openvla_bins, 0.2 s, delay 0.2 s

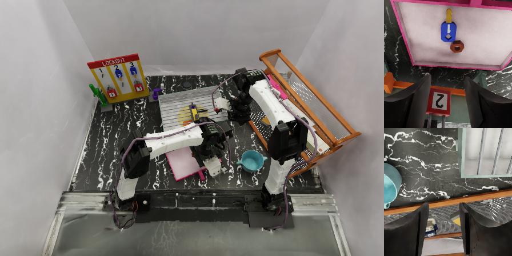R 209 -40 949, -23 54 81, -17 -84 52, 44. L 41 97 933, 2 46 89, -89 42 -20, 48. Camera 962, -2 -51 -86

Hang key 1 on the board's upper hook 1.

128 128 127 128 128 127 123 129 131 134 128 128 128 135
